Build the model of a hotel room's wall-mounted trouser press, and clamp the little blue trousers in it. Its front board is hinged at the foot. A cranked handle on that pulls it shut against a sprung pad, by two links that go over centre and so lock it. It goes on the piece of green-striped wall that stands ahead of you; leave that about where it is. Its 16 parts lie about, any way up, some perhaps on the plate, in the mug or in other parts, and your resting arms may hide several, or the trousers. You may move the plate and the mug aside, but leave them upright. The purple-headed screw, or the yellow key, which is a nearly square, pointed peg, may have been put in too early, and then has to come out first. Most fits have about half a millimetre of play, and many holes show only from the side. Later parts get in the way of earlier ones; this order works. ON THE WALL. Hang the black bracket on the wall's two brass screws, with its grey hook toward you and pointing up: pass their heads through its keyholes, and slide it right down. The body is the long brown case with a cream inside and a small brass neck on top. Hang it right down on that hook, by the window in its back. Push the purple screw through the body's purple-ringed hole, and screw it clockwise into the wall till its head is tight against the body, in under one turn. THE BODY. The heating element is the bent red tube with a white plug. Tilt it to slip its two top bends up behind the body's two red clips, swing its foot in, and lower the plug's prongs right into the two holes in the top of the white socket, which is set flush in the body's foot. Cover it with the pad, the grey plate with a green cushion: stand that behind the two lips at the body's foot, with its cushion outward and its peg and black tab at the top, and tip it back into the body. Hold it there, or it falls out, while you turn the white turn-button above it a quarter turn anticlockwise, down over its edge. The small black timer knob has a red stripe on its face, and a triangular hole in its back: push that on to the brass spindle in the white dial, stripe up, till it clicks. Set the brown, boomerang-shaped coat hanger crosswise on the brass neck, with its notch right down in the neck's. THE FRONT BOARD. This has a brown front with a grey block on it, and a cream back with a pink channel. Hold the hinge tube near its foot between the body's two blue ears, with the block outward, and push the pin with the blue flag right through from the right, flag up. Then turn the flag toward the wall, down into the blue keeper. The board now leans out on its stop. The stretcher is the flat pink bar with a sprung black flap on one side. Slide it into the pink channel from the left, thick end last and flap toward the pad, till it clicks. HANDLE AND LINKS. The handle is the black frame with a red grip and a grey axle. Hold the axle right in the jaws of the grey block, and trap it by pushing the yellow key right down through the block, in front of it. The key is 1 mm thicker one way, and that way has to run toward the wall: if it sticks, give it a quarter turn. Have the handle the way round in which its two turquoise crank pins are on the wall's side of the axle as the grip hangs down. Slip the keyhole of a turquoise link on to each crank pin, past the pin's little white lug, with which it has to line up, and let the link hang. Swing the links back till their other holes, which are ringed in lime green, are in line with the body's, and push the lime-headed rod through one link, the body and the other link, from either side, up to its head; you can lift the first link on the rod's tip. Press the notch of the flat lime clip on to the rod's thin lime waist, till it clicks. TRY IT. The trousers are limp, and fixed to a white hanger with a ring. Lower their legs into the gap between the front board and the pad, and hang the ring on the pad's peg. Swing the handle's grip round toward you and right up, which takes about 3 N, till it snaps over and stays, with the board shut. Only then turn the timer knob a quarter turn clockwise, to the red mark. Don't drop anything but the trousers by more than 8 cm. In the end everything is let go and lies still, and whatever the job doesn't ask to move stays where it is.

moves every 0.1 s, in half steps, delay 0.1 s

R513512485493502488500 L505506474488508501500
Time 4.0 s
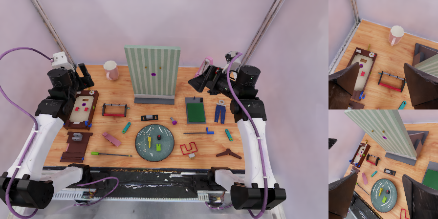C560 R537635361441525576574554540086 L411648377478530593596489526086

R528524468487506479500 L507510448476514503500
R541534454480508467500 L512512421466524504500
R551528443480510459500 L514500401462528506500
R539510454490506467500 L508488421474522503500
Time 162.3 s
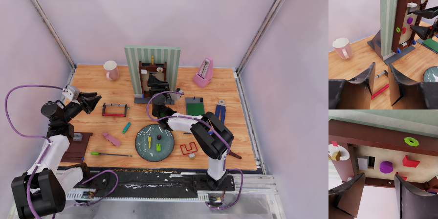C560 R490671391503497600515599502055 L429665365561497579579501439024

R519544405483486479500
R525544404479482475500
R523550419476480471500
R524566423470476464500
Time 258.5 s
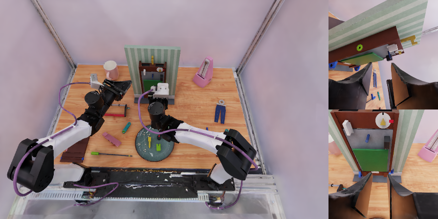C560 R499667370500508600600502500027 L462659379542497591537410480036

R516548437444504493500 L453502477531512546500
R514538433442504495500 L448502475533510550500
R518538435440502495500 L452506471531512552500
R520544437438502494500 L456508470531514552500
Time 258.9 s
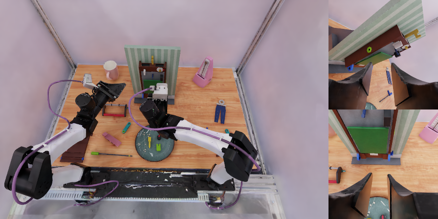C560 R498672363501530595600501498027 L455660376544494589554422468036

R521556439435500492500 L454508473531514552500
R521566441433498490500 L454516473529514554500
R523570443431498488500 L456520472527514555500
R523562443431498490500 L456520472527514555500
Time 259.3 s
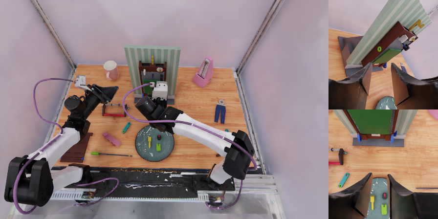C560 R497676356499554584600503500027 L446660373549492587568442456036

R523554447433500492500 L456522470527514555500
R521552447433500492500 L456526470525512553500
R521552445433500492519 L456528470523514553500
R521552445433500492519 L456528470523514553500
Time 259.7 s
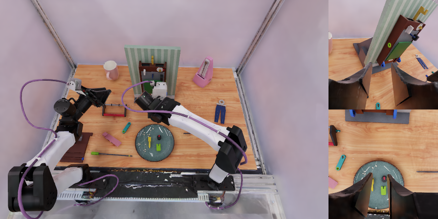C560 R497683352498575566600502500030 L438661370553491584578467447036

R521554443434498494514 L454528473523514553500
R521552441434498494500 L456530470521514553500
R519556441436498494500 L475528477512512537500
R517558441436498496500 L491524482505510524500
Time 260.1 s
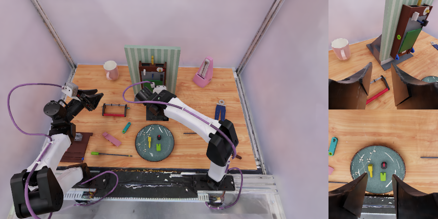C560 R497690347498591542600502500046 L429662367557493582582494443036

R517566443440498495500 L503522488499510512500
R517564447446496495500 L504522492494506506500
R515558453454496497500 L500520496492504502500
R516542459464496496500 L498520496492502500500
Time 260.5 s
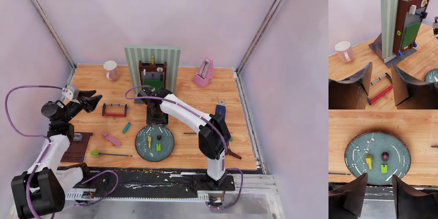C560 R497700342497598520600503499046 L429663365560494580580502440036

R520538465472496494500 L498516498492502500500
R522538469476496493500 L498512498
R526540470479496491500 L500508500
R526542472479496491500
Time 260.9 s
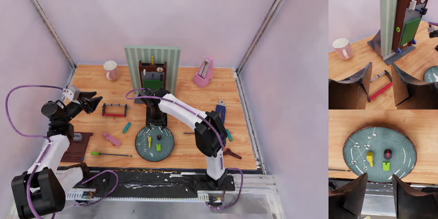C560 R496704340495599510600505500046 L429665365561497579579501439036

R527538476483498491500
R525534479483498491500
R525534479485498491500 L498496502
R525532481485498491500 L498496502
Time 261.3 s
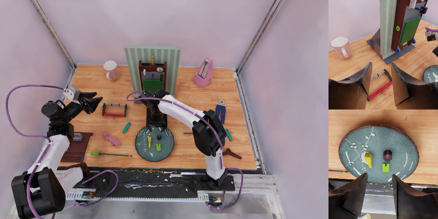C560 R496708339495600507600505500046 L429666365561498579579500439036

R527528478485498491500 L498496502
R527522480487498491500 L500496502
R527518480487498491500
R527516480487498491500
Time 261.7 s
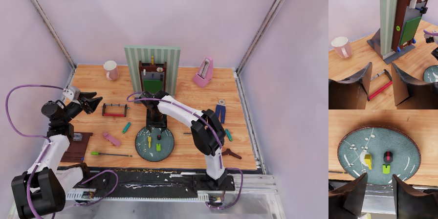C560 R495710339495600506600505500046 L429666365561498579579500439036

R529516480487498491500
R529516480487498489500
R527514482489498491500
R519508485492498492500
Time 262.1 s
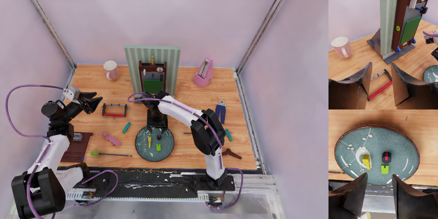C560 R497711338496600504600504500046 L429666365561498579579500439036

R513502485494498494500
R508498492
R504498496
L500496500
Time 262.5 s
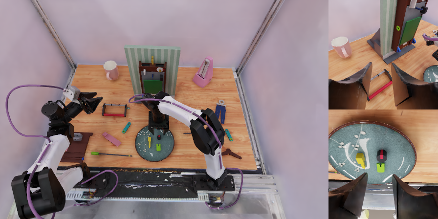C560 R499712337499600501600501501046 L429666365561498579579500439036

L500496500
L500496500
R498498502 L500496500
L500496502
R498498502
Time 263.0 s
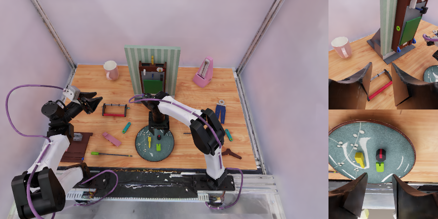C560 R499712336499600500600501501046 L429666365561498579579500439036

hold
R496498502
hold
R498498502
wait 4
R498518502
R500536502
R500538502
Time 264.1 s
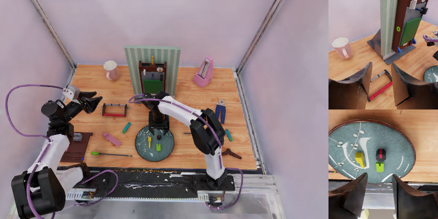C560 R499712336499600501600501501046 L429665365561497579579501439036

R502548500500498498500
R500546502
R498546502
R500542502
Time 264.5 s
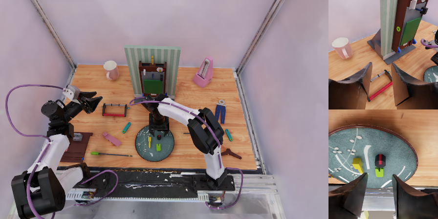C560 R499717336500600500600500501046 L429665365561497579579501439036

R500530502
R500526504
R500526502
R502530502
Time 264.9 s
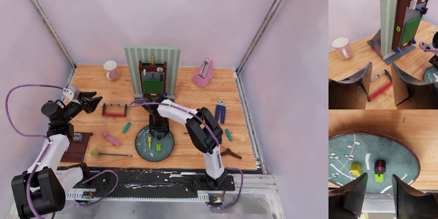C560 R499720336500600500600500501046 L429665365561497579579501439036

R502532500
R502532500
R502524500
R502518500
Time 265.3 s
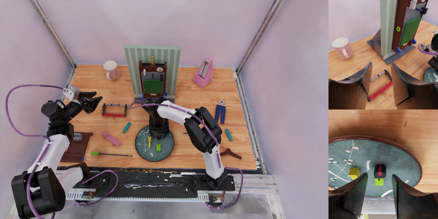C560 R499723336500600500600500501046 L429665365561497579579501439036

R502514500
R502512498
R504512498
R504510498
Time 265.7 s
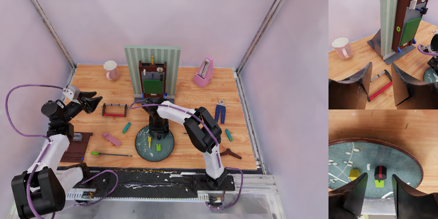C560 R499724337499600501600501501046 L429665365561497579579501439036

R504506500
hold
hold
hold
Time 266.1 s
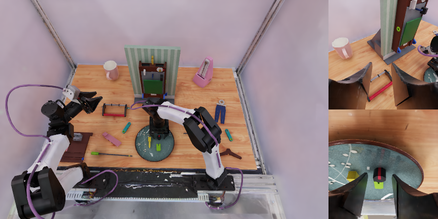C560 R499725336499600500600501502046 L429665365561497579579501439036

hold
R502500502500500498460
R502500500500500498460
R502500500500500498465
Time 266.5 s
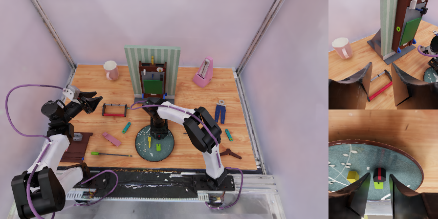C560 R499725336499600500600501502029 L429665365561497579579501439036

R502500500500500498479
R502500502500500498479
R502500502500500498479
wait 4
R502478500
R502456500
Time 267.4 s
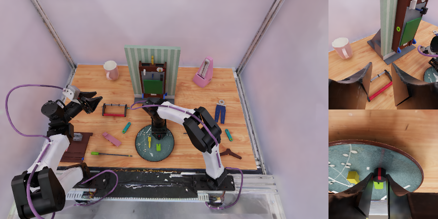C560 R500725336500600500600500502022 L429665365561497579579501439036

R500436500
R494420502
R492420502502500506490
R494422500502500508490
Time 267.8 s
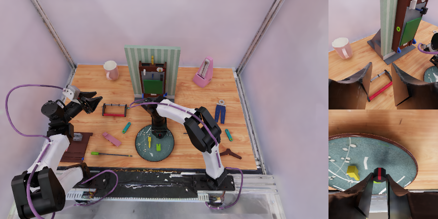C560 R500720337503600499600497502022 L429665365561497579579501439036

R494408500508500508490
R490390505515500509490
R489362517531500512490
R489344525543500514490
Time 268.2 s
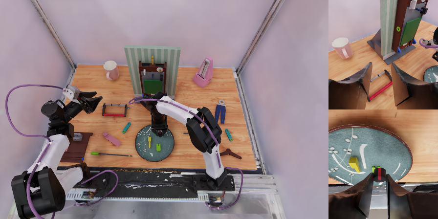C560 R501713337505600500600495502022 L429665365561497579579501439036

R491350527553500511490
R489362525557502511490
R491384527559502509490
R494398530561504509490
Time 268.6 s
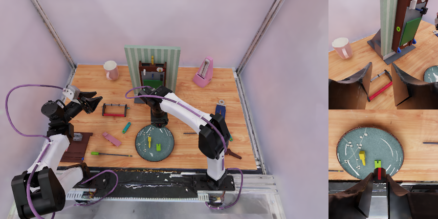C560 R500696341503598521600496503022 L429665365561497579579501439036

R492402537563504510490
R488404539565504514490
R488410541567504514490
R490418541567506514490
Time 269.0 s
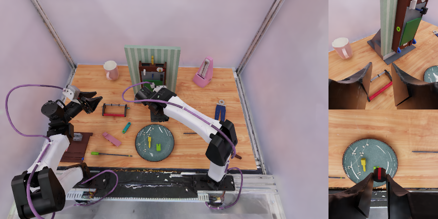C560 R501685345504589545600494503022 L429665365561497579579501439036

R488422543567506514490
R487420545567504516490
R485416549569504516490
R485412549569502516490
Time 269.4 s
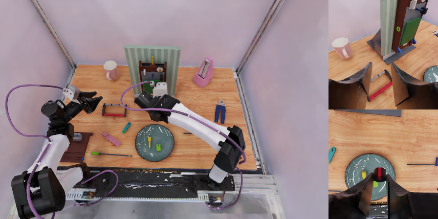C560 R501679349504575566600493501022 L429665365561497579579501439036

R485408551571502516490
R487408551571502518490
R489404555571502518490
R489400557571502520490
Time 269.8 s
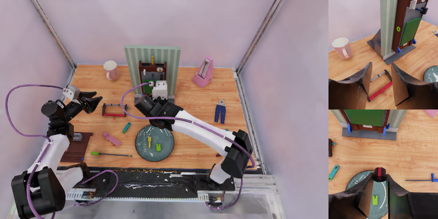C560 R501674355504555583600492500022 L429665365561497579579501439036

R488394565573502520490
R488392567573500520490
R488390579571500520490
R493386587567500522490
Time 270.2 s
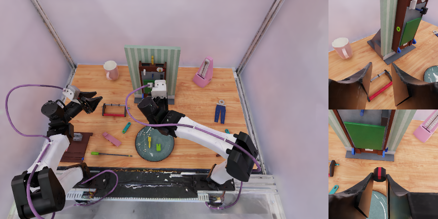C560 R500669363503532595600491500022 L429665365561497579579501439036

R496390578557500523490
R496408572547500521490
R491432559535496516490
R489446551529494514490
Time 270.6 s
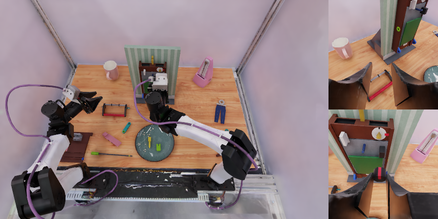C560 R501659374504510599600494496022 L429665365561497579579501439036

R488450541523492515490
R484448533521490515490
R482446527519488517490
R482444527517488517490
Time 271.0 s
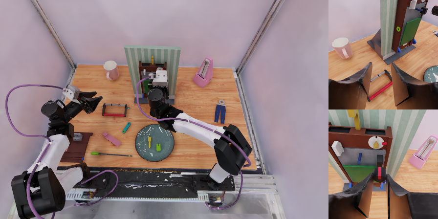C560 R502660380506506600600493494022 L429665365561497579579501439036

R483442521517488519490
R481438519517490519490
R481438519517490519490
R481438523517490519490
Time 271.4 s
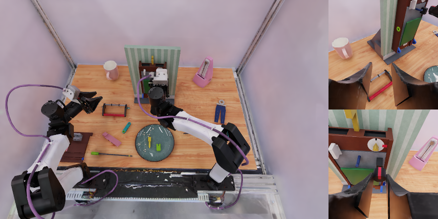C560 R502661383506506600600492495022 L429665365561497579579501439036

R483440523515490519490
R483440517515490519490
R483440511517488519490
R480442505515488517490
